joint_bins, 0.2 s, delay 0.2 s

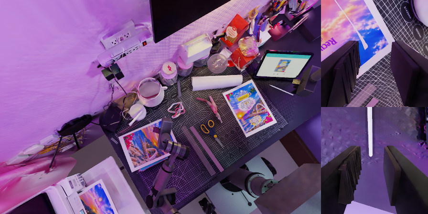R joints 113 -30 -98 -108 78 108 13, 248 -487 68, -14 -8 -99, 52 -86 0, 25. L joints 39 75 -66 -95 -34 100 -102, 497 281 109, 32 -13 -94, 68 -66 32, 33. Camera 423 332 1151, 16 -10 -98, -56 -83 -1

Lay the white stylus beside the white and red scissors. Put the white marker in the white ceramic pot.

128 128 128 128 128 128 128 86 144 127 112 121 142 115 107 113
